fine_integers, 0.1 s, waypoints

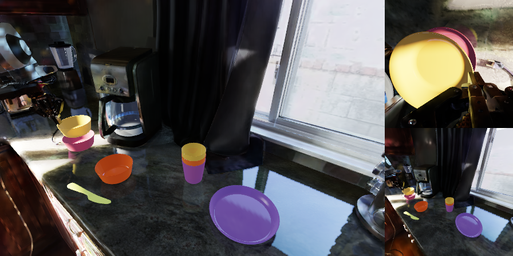R 420 463 120, 18 -15 -97, -68 70 -23, 2. Camera 209 -399 480, 68 56 -47, 64 -77 1
42030,46298,12018,-11414,27857,-3112,181

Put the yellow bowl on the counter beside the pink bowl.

42004,46471,12206,-11495,28205,-3018,19
